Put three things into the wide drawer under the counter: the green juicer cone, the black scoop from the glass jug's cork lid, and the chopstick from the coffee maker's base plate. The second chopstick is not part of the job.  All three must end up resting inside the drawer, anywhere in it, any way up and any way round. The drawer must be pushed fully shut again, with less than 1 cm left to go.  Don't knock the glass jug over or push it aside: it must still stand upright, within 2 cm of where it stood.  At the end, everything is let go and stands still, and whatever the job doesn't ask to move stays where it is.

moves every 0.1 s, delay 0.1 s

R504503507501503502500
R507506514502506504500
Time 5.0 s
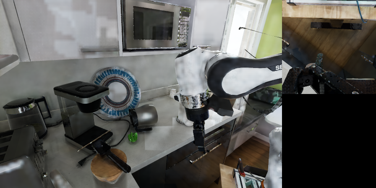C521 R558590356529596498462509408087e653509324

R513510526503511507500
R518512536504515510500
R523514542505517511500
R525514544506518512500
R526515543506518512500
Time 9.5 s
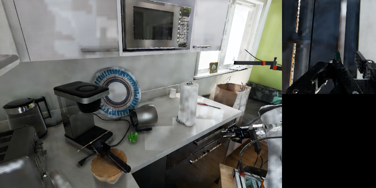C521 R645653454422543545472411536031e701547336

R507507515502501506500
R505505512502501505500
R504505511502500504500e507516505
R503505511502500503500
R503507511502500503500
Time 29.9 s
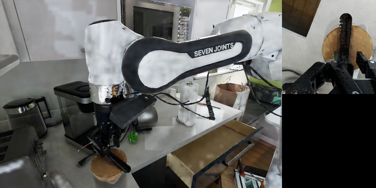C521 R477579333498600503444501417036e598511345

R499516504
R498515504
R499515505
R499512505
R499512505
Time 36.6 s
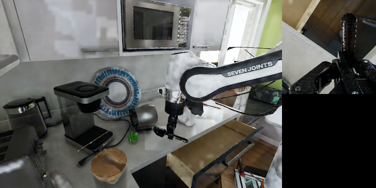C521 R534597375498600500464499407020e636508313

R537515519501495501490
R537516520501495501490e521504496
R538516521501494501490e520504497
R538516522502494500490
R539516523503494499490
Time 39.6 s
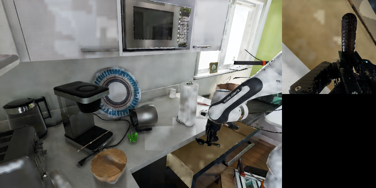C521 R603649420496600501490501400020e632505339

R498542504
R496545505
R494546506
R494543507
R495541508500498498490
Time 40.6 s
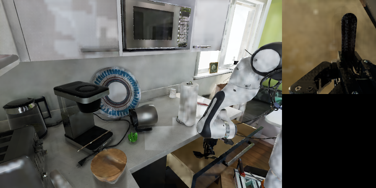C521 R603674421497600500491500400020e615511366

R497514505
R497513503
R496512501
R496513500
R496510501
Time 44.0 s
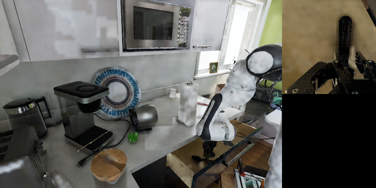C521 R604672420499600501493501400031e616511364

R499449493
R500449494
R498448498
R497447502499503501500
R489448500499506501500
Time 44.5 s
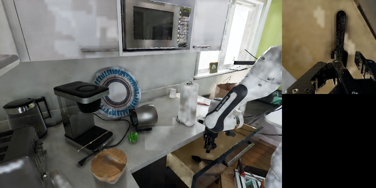C521 R602655420496600501493500400031e628505346

R481450497499509501500
R472456495500511501500
R467463493500512500500
R474475494500509500500
R470480494499510501500
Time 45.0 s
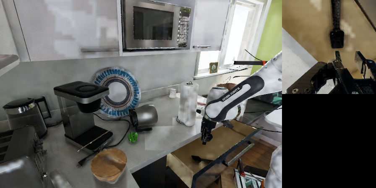C521 R592640419493600503483502402031e635505333

R465482494499511502500
R471486495498510501500
R466486496498510502500
R462485497498511502500
R456485498498512503508
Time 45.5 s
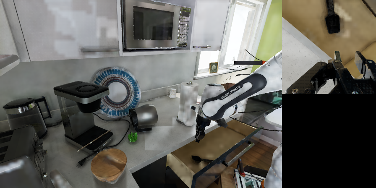C521 R580635418490599505472502404031e635505330

R451485498497513503508
R450487499497513503512
R450489500496513503506
R450491500496513503510
R449492501496513503506
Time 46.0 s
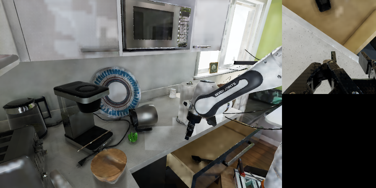C521 R563629417485599507459500409046e633505331

R448493502496513503510
R447493502496513503506
R447493503496513503511
R447494503497513503506
R446494504497513503511
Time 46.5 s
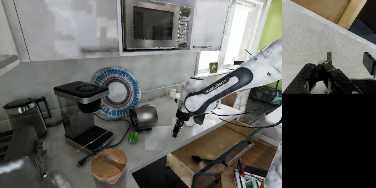C521 R546625416481598508446496416064e627504335

R445494504497513504505
R445494504497513504512
R445495504496513504507
R445495504496513504512
R444495504496513504505
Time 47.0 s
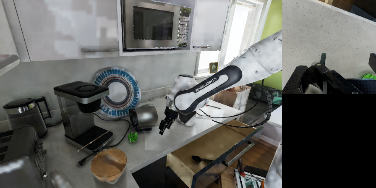C521 R529621416477597509435492424076e621505339

R444496505497512504505
R444496505497512504500
R445498506497512504500
R446499506497512503500
R448501507498512503500
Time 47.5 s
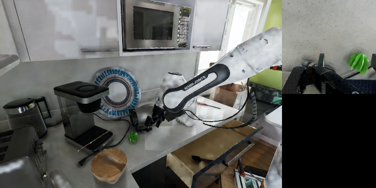C521 R510617415471595509426484434081e614506345

R451503508498511502500
R460505508498509501500
R466509508499507501500
R472512509499506500500
R476514508500505500500
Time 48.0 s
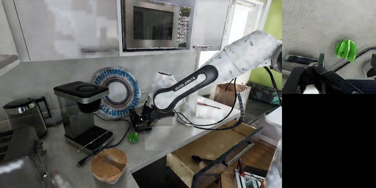C521 R498617416468594510421480442081e608508350

R478513507500504499500
R481512506500503499500
R485510506
R488510506
R489512506
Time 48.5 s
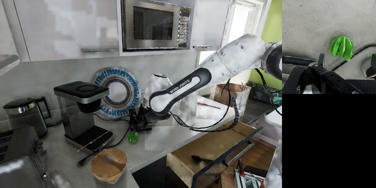C521 R493619417468594510420478444081e605510354

R490513506
R490514505
R491512505
R492509505
R493507505
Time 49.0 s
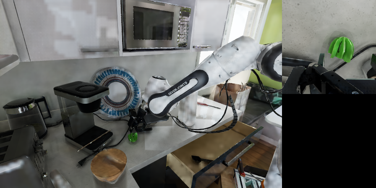C521 R492621417468594510420478444081e603511355

R494506505
R495506504
R495506504
R496506504
R497504504
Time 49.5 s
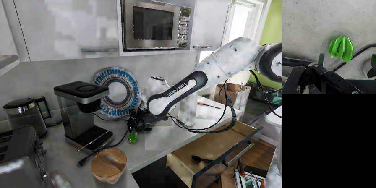C521 R490622417469594510419479445081e602512356

R499502503
R500500502
hold
R501499499
R502499499
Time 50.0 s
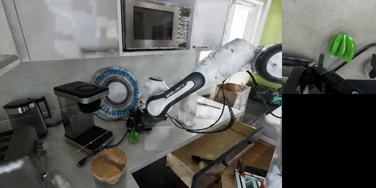C521 R490623418469594511419480445081e600513357

R502499499
R502499499
R502499499
R502499499
R502499499
R502499499
R500505501500503497500
R498511502500506493500
R495520504500507491500
R490526506500507491500
R487528508499506492500
R488527508499504494500
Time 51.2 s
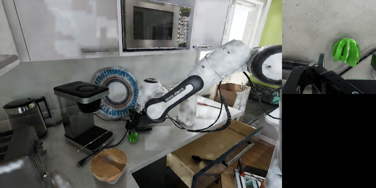C521 R490628419479597514414488451081e597514359

R489523508499503496500
R491519506500502498500
R492516505
R493512503
R493511503
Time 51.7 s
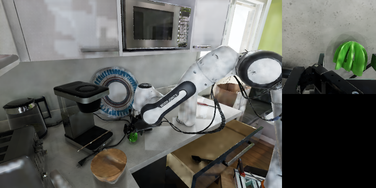C521 R488635420483598514412491453081e592518362

R493511503
R493512503
R493510503
R492508503
R492506503
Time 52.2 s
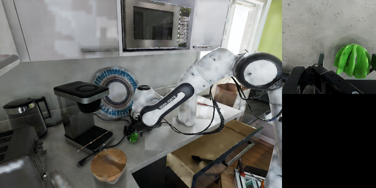C521 R488637421484598514412492454081e591519363

R492504503
R493504503
R493504502
R494504502
R496503501
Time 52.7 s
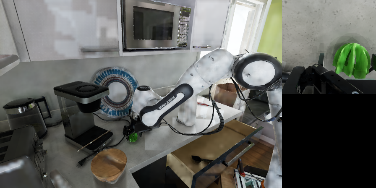C521 R487638421483598514412491454081e590520363

R498502501
hold
hold
hold
R501499500500500499460
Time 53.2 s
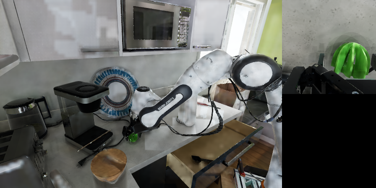C521 R486638421483597514412491454081e589520364

R501499499500500499460
R501499499499500499460
R501500499499500499460
R502500499499500499460
R502500499499500499460
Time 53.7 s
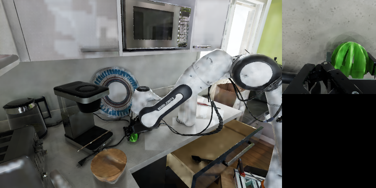C521 R486638421483597515412491453060e589520364

R502500499499500499460
hold
hold
hold
hold
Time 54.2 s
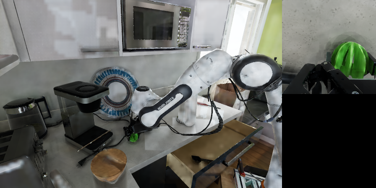C521 R486638421484598514412492454060e590520364

R501494499
R501489498
R503482497
R504475495
R508465492
R511458490
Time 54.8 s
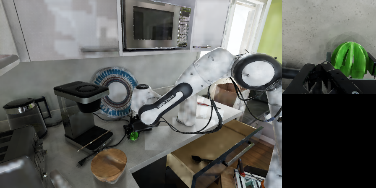C521 R487634422484598515411493454060e591519362

R523459487498501500490
R535464485497502500490
R532477486
R540488486498502500490
R546495486497503499490
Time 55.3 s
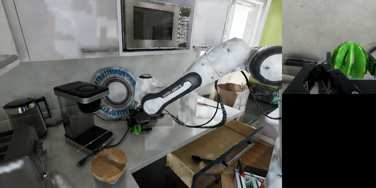C521 R493622419485598514410492457060e599513357

R553499486496504499490
R557499486496505499490
R558499486497505499490
R558499486497505499490
R558500485497505499490
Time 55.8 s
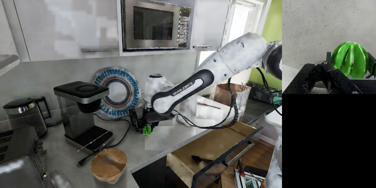C521 R510623417489599510407494464060e607509351

R558500486497506500490
R558501487497506500490
R558501487498506500490
R557502487498505500490
R556502487498505500490
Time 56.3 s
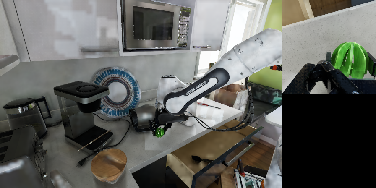C521 R528625414493599507404495473060e616506345

R556502487498505500490
R556502488498506500490
R556502488498506500490
R555502488498506500490
R555503488498505500490
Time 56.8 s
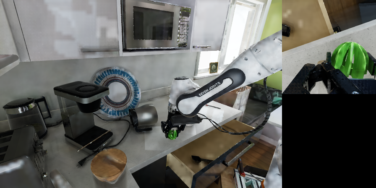C521 R546627412496600504402497481060e625504338

R554503488498505500490
R554504488498505500490
R553505489499506500490
R553507489499506500490
R552508489499506500490
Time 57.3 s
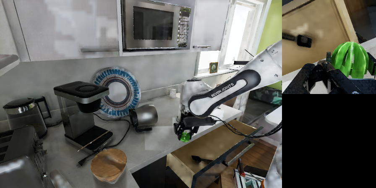C521 R564630409499600501401499490060e632504331

R551513490499505499490
R549517491500504499490
R538526493
R528533497502501500490
R517539501
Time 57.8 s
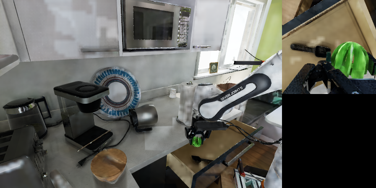C521 R578636406500600498400500497060e635505329

R511543504
R508545504
R506546503
R505546504
R504546504
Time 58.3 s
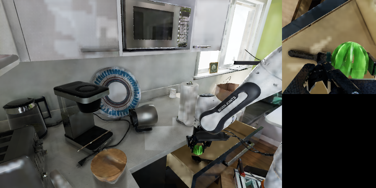C521 R580651405500600499400500497060e628505338

R502546505
R501546506
R500545506
R498542506
R497533507
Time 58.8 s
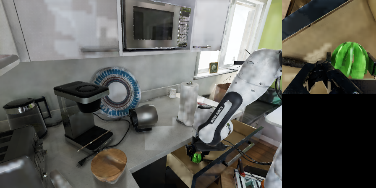C521 R581666406501600499400501497060e617507353

R497528506
R498524505
R498520504
R499517503
R499513503
